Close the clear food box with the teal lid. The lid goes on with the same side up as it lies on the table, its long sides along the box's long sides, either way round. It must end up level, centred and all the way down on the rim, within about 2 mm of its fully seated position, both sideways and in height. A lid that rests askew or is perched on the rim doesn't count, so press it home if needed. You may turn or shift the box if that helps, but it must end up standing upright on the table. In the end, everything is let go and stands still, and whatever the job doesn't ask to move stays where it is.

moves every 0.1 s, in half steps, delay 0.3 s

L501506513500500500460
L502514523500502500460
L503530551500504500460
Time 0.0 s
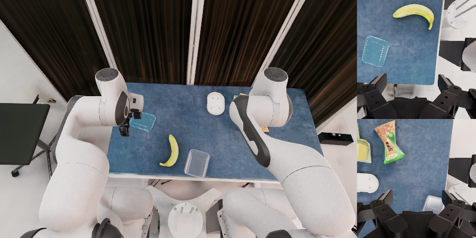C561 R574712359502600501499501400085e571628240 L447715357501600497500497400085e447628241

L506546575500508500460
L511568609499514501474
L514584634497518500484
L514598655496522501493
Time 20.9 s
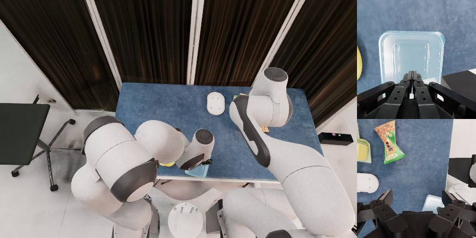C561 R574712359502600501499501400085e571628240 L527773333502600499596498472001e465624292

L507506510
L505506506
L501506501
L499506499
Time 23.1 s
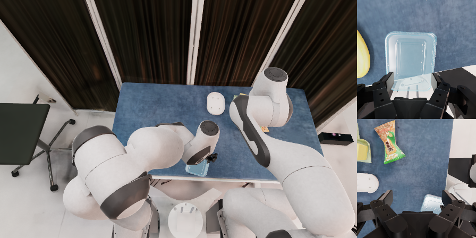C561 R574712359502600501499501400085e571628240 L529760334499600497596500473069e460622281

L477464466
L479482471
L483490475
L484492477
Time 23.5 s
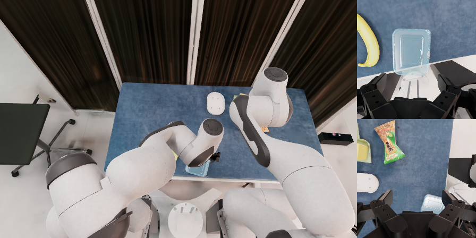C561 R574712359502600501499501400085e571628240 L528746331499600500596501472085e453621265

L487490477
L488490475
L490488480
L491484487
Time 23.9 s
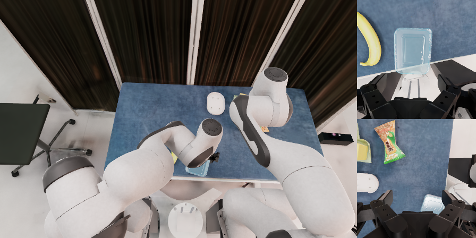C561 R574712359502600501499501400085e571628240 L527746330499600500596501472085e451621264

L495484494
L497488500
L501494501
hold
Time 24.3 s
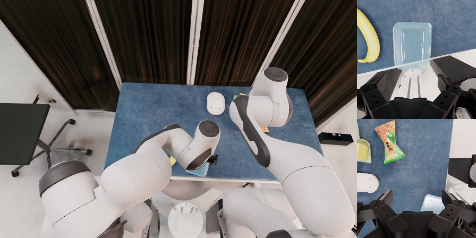C561 R574712359502600501499501400085e571628240 L526745327500600498596500471085e450621261

L504504502
L504506502
L504506502
L504506502
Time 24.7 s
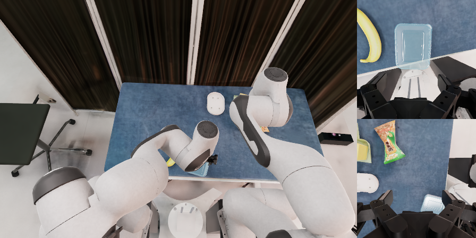C561 R574712359502600501499501400085e571628240 L525744327501600500596499471085e448622258

L504506502
L504506502
L504506502
L504504502
L504502502
L506500503
L507498505
L507496505
L504496504
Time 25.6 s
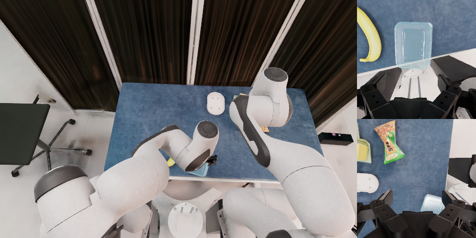C561 R574712359502600501499501400085e571628240 L525745327500600499596499471085e449622259

L503498503
hold
hold
hold
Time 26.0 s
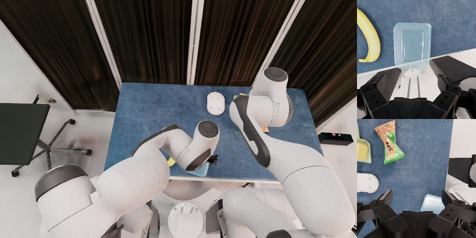C561 R574712359502600501499501400085e571628240 L526744327501600499596499471085e449622259

hold
hold
hold
hold
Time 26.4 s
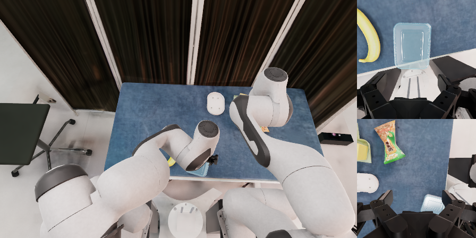C561 R574712359502600501499501400085e571628240 L526744327501600499596499471085e449622259

hold
hold
hold
hold
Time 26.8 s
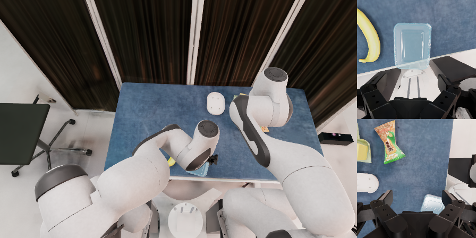C561 R574712359502600501499501400085e571628240 L526744327501600499596499472085e449622259

hold
hold
hold
hold
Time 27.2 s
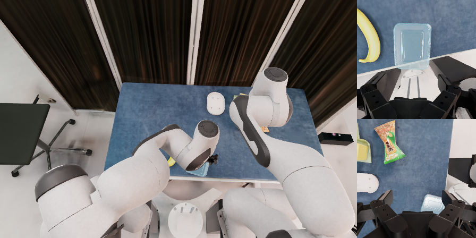C561 R574712359502600501499501400085e571628240 L526744327501600499596499472085e449622259

done
